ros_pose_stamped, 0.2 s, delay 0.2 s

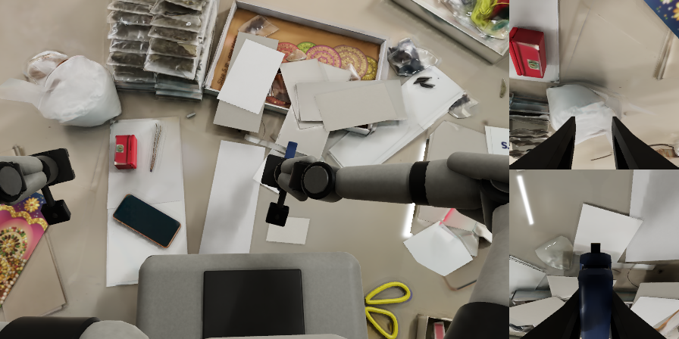R 375 -79 151, 30 -8 -95, 26 97 0, 20. L 384 424 187, 42 12 -90, -26 96 1, 30. Camera 106 49 999, 31 -6 -95, -2 -100 6
right_pose: {position: {x: 0.3755, y: -0.0792, z: 0.1514}, orientation: {x: 0.129, y: 0.979, z: -0.021, w: 0.157}}
right_gripper: {position: 0.0201}
left_pose: {position: {x: 0.3838, y: 0.4241, z: 0.1870}, orientation: {x: -0.129, y: 0.966, z: 0.033, w: 0.221}}
left_gripper: {position: 0.0301}

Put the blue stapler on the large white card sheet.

right_pose: {position: {x: 0.3929, y: -0.0414, z: 0.1381}, orientation: {x: 0.088, y: 0.981, z: -0.008, w: 0.172}}
right_gripper: {position: 0.0000}
left_pose: {position: {x: 0.3840, y: 0.4241, z: 0.1870}, orientation: {x: -0.128, y: 0.966, z: 0.033, w: 0.221}}
left_gripper: {position: 0.0304}
